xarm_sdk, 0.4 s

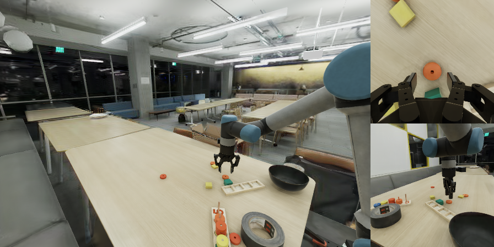R 520 -205 53, 0 0 -100, -95 -32 0, 50. Camera 401 542 511, 42 -87 -26, -90 -43 -1
arm.set_servo_cartesian([519.7, -205.5, 52.8, 179.8, -0.2, -71.1])
arm.set_gripper_position(496)

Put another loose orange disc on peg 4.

arm.set_servo_cartesian([519.9, -206.0, 22.6, 179.7, -0.2, -71.2])
arm.set_gripper_position(497)
